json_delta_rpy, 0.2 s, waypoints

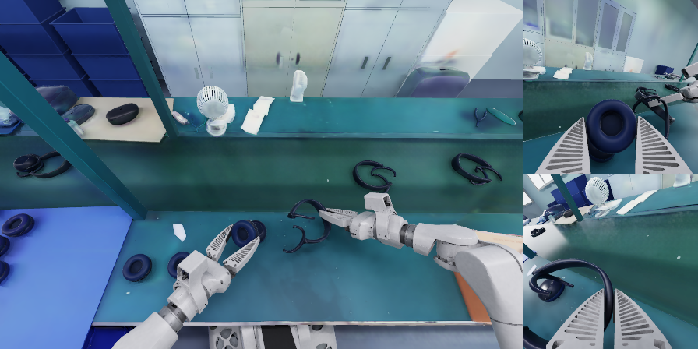R 341 -240 80, 64 48 -59, 33 -88 -35, 14. L 304 48 138, 66 -70 -28, -66 -72 21, 83. Base. Camera 80 44 744, 57 -13 -81, -22 -98 0

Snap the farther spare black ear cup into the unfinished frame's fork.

{"right": {"position": {"x": 0.0, "y": 0.0, "z": 0.1}, "grip": 0.00}, "left": {"position": {"x": -10.4, "y": -27.7, "z": 4.9}, "rotation": {"roll": -3.3, "pitch": -2.3, "yaw": -0.5}, "grip": 0.36}, "base": {"forward": -0.1, "left": 0.0, "turn_left": 0.0}}
